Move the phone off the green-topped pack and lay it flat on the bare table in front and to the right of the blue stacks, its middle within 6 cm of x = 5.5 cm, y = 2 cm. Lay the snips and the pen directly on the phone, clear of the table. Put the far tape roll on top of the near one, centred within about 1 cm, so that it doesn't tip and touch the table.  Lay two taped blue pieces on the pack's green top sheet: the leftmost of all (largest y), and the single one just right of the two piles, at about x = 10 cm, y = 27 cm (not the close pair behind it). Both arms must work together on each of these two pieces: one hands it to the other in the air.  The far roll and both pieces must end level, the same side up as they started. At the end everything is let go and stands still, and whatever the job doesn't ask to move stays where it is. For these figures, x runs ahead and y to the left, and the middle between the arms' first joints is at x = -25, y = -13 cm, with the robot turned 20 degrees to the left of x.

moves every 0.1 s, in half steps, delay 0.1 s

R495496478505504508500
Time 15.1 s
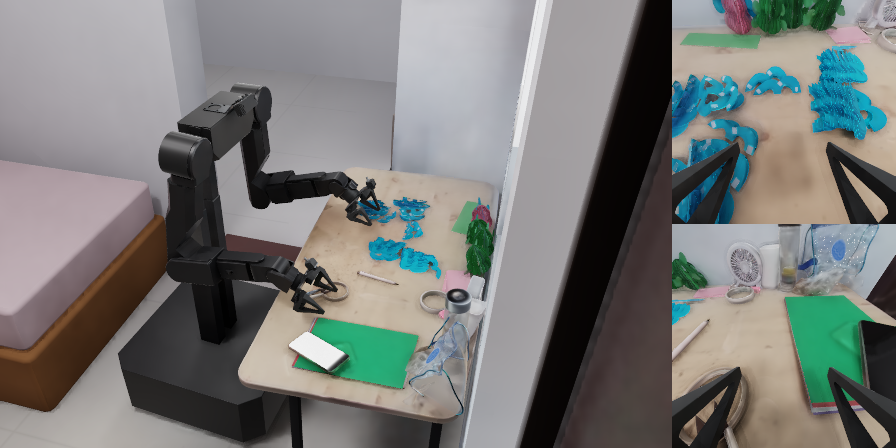C534 R497791575586538466463500407099e382786608 L536791686573563472465499406099e436787735

R492494460509508515500
R492476434508512517500
R493462420508512517500
R494464433506510513500
R492470434505510515500
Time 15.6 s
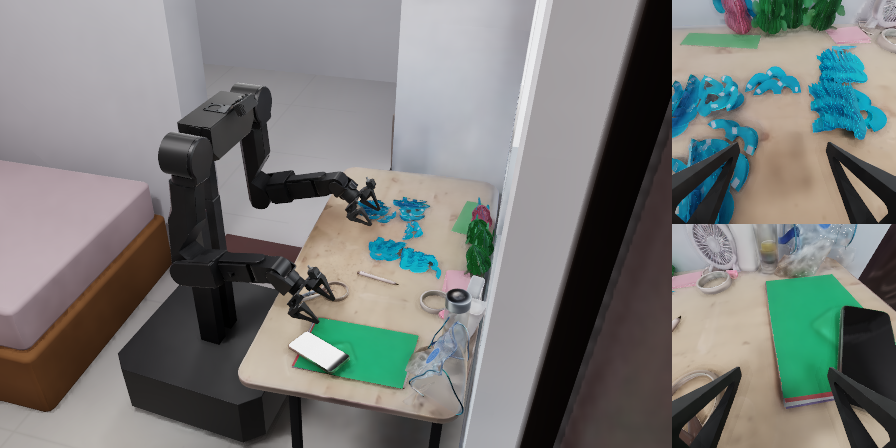C534 R494790562574556463454503411099e387785602 L536791686573563472465499406099e436787735

R490476435510510518500
R493474432507510516500
R493478428508512517500
R488490432512512522500
R491488431509512520500
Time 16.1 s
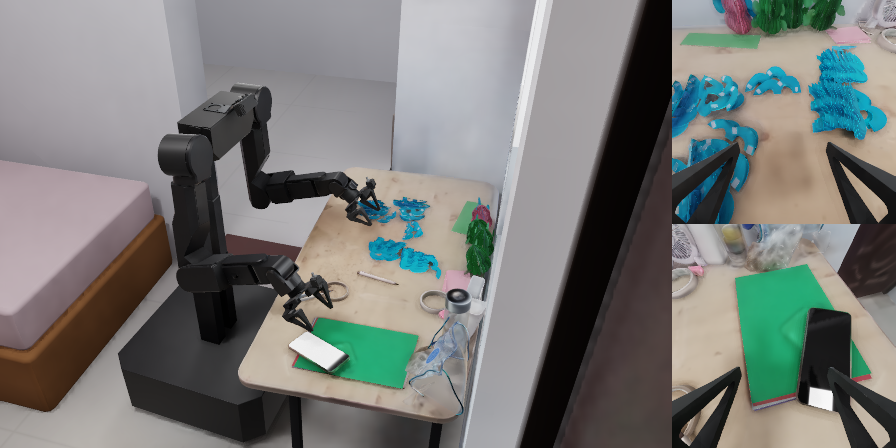C534 R491787549560572464446504416099e394783593 L536791686573563472465499406099e436787735

R491492438507510519500
R493504451510510518500
R492506455508508517500
R494504461506508513500
R496502472502504508500
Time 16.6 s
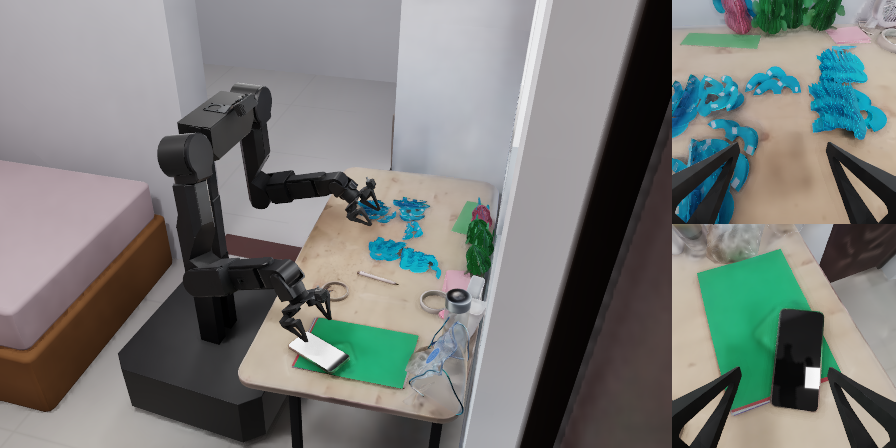C534 R489786539547581465439502421099e399779584 L536791686573563472465499406099e436787735

R498510485503504507500e498486473
R496516488504504509500e498486473
R498518492503500511500
R501518494504502509500
R502518497504502509500
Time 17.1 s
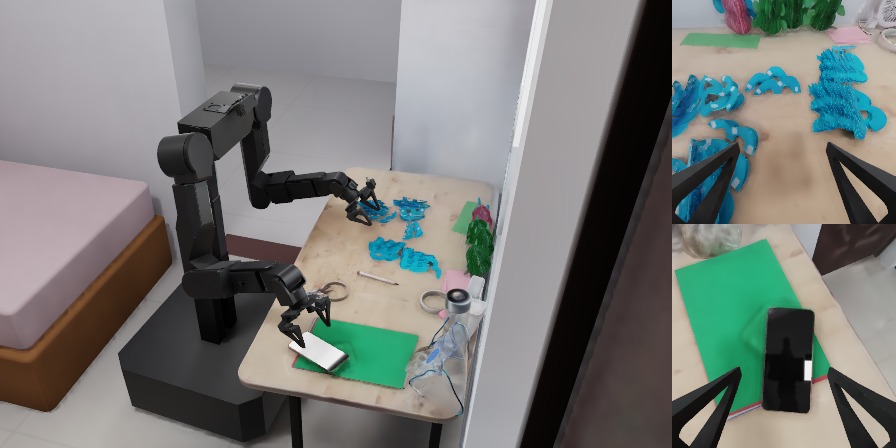C534 R488788536542584466436502423099e400777581 L536791686573563472465499406099e436787735

R502518497504502509500
R504514498503500507500e501490484
R503508499e499492486
hold
R499500494
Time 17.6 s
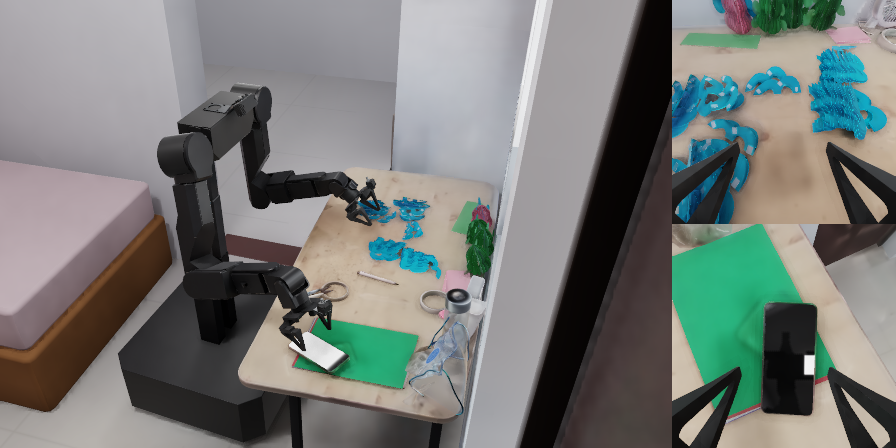C534 R488791536539586468435501424099e401777580 L536791686573563472465499406099e436787735

R499500494
R499500494
R500500496
hold
hold
hold
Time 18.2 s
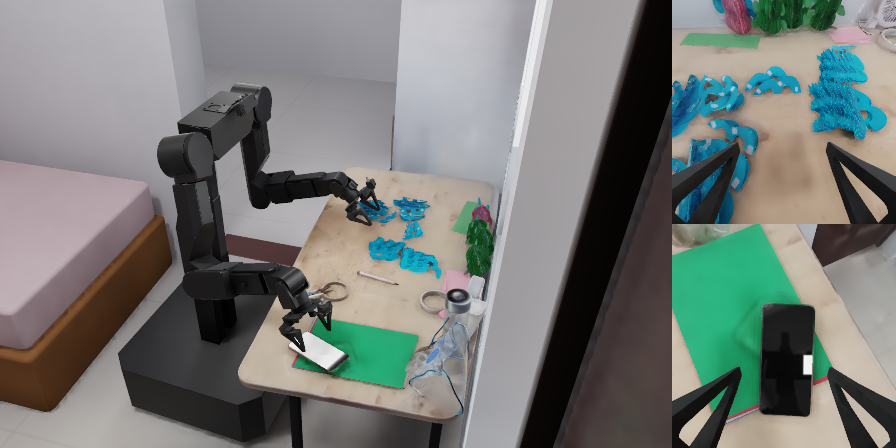C534 R488791535538586467435500424099e401776579 L536791686573563472465499406099e436787735

hold
R504516493500504500500
R505528489500508500500
R504528493502506501500
R505528503
R507526507
R506526509
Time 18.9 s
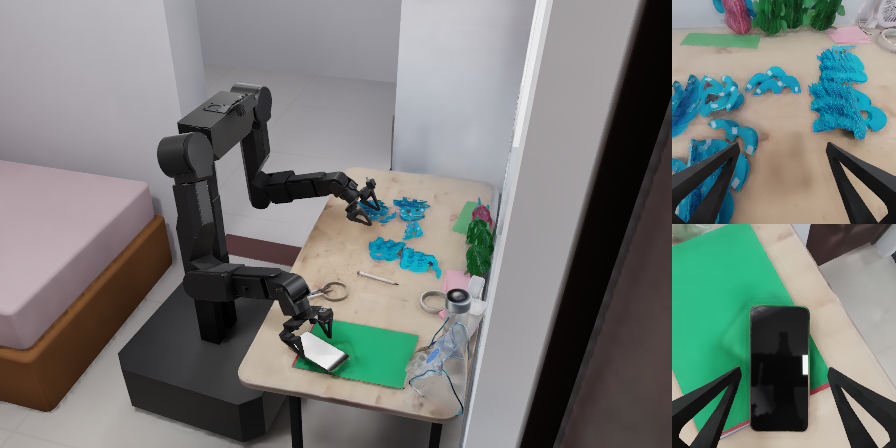C534 R488795532537586465432499427099e401776579 L536791686573563472465499406099e436787735

R505526510e498500499
R504520512e497498498
R502520508
R498516496
R497520498
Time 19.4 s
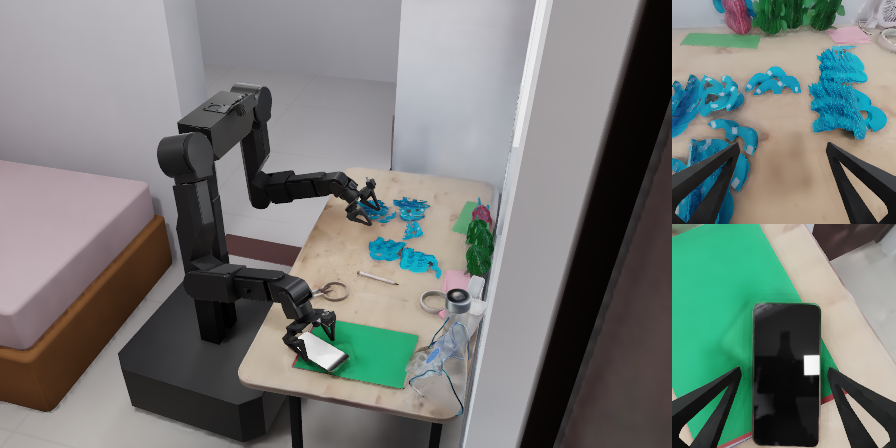C534 R490798533538586466432500426099e402776579 L536791686573563472465499406099e436787735

R496516502
R496510502
R498508503
R498506503
R498506503
R498506503
R498506503
R498506503500502500494
R498504503500500500494
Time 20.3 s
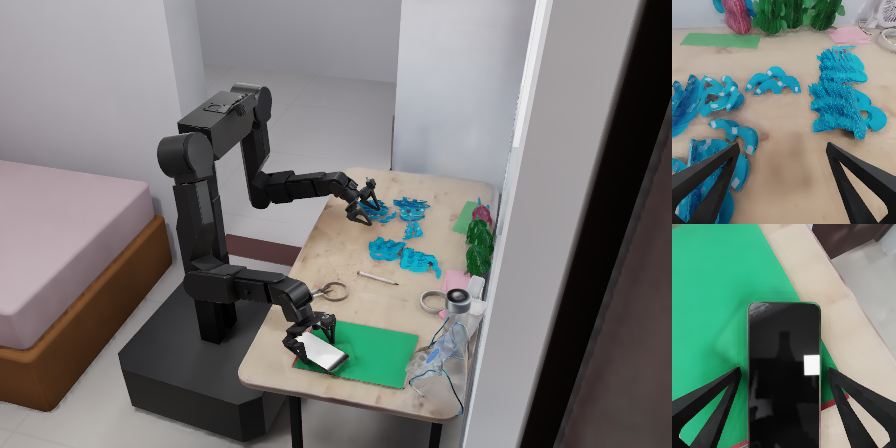C534 R490800533537586466432500427097e402776579 L536791686573563472465499406099e436787735

R498504503502500501488e496498495
R499500502500500500488
R501500503499498502488
R500500500500500500488
R500498500500500500488
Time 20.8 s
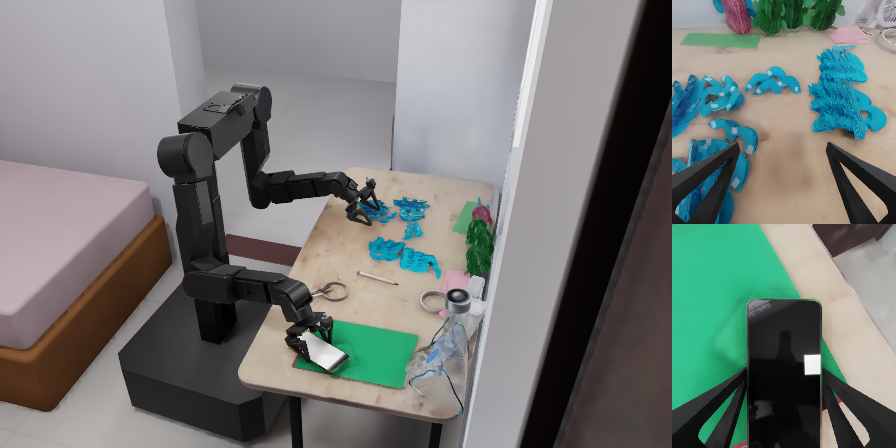C534 R490800533537586466432500427079e401776578 L536791686573563472465499406099e436787735

R500500500500500500488
R500498500500500500494
R500500500500500500494
R500498500498500499494
R500500500500500500504
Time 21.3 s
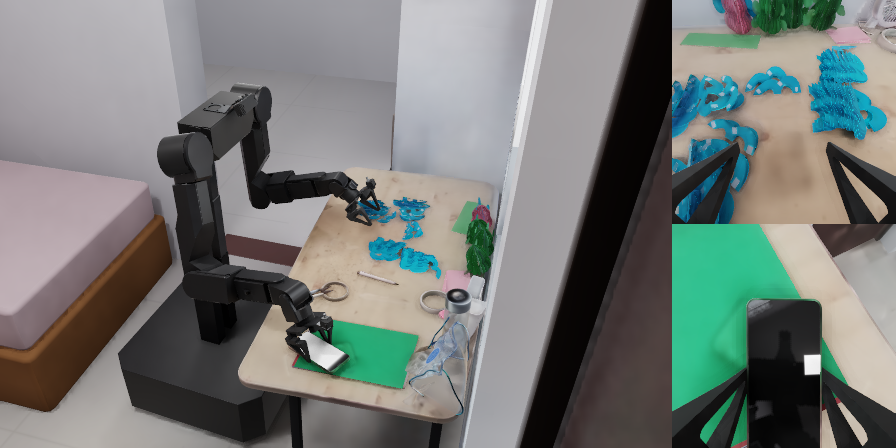C534 R490800533537586466432500427078e401776578 L536791686573563472465499406099e436787735

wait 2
R500476500500494500500
R500452500500488500500
R505426522497478498500
R512408542494470494500
R515430563494472494500
R515458568494478494500e488494488
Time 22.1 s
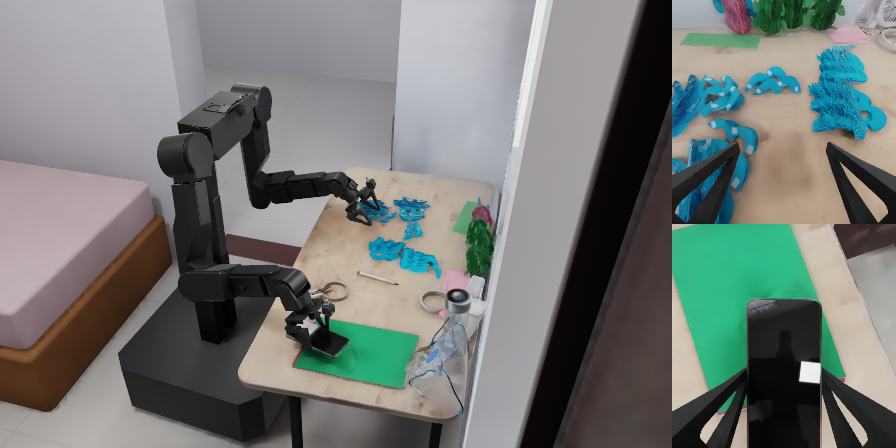C534 R490790541540588475447500415078e398774575 L536791686573563472465499406099e436787735

R512482576498480496500e485496493
R506486548495486497500
R508480545497488493500
R511480558497484493500
R516480578499480494500e501496494
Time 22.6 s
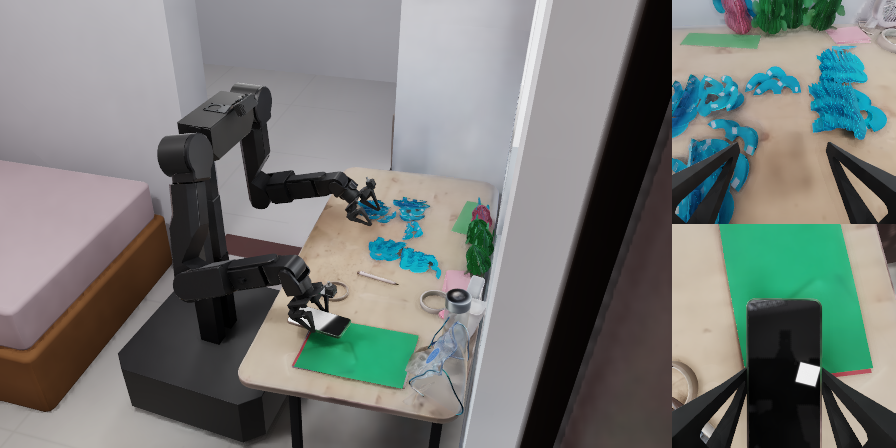C534 R490790555543588479458499409078e396774574 L536791686573563472465499406099e436787735

R514484561500486496500e503492488
R510486556498484496500
R509480550496486495500
R512482573496482495500
R512484557499486494500e509492489
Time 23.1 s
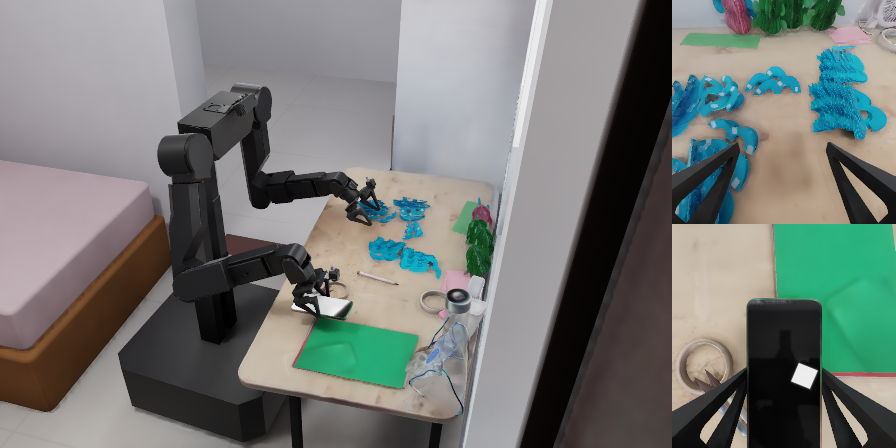C534 R492790571544588485471498404078e396773574 L536791686573563472465499406099e436787735

R513484562501486494500e511490486
R508484559495482497500
R515478568497480493500
R515476552500486493500
R518478558501488494500e525494494
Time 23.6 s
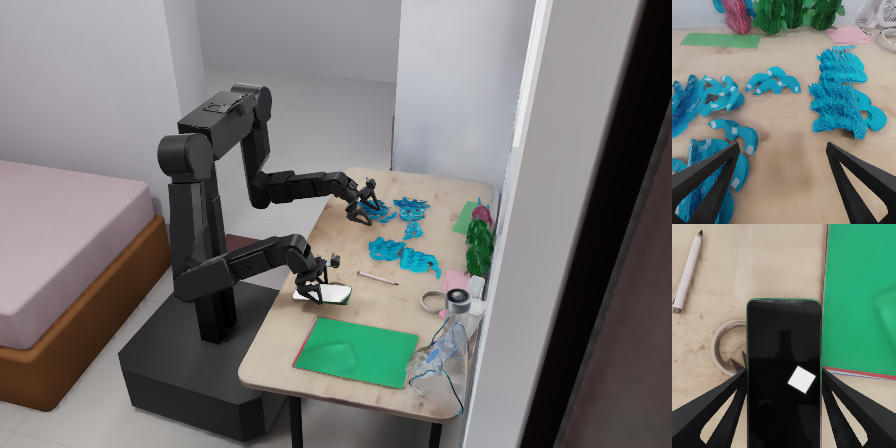C534 R492792585545589492483499401078e398773573 L536791686573563472465499406099e436787735

R517478567500484493500e530492493
R520476578497476493500
R515476549498486492500
R520476552501488491500
R521476569500484493500e539494501
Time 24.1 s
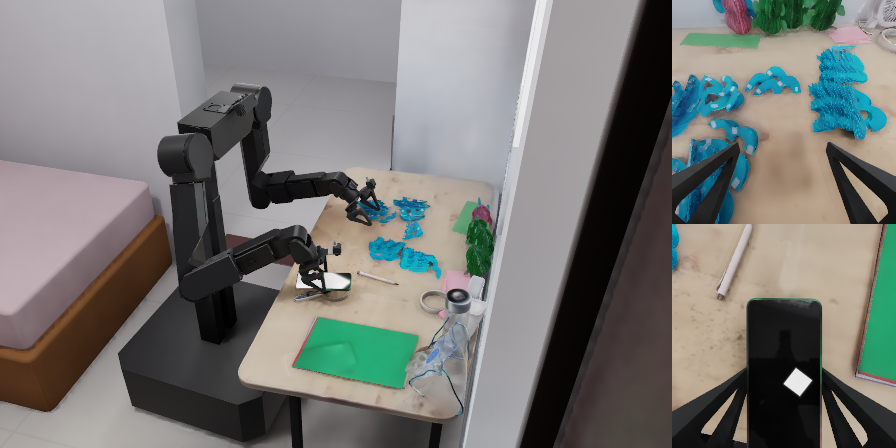C534 R493792599545589497496499400078e403773574 L536791686573563472465499406099e436787735

R522476586501480494500e549494500
R521472558500484493500
R517474553502488492500
R517478567502484492500
R521478588502478492500e553496514
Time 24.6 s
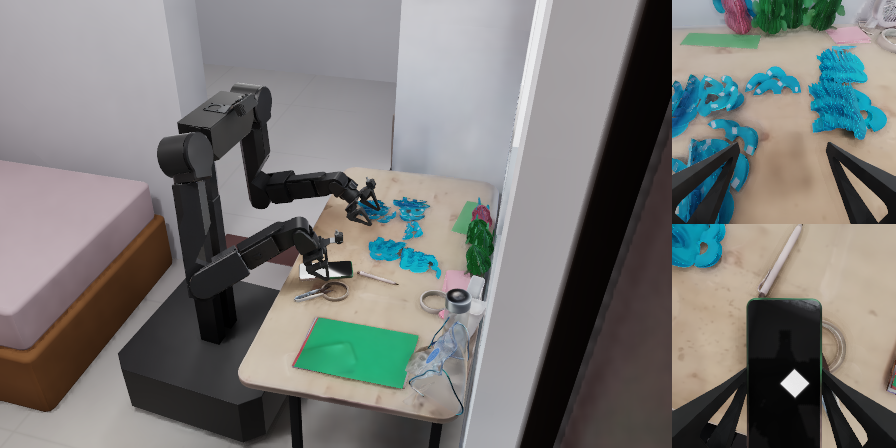C534 R494793615544590504509500400078e409773575 L536791686573563472465499406099e436787735

R521476562502486492500e548488499
R520474552500486493500
R519478561500484493500
R519480584501480494500
R518480563503486495500e549492512
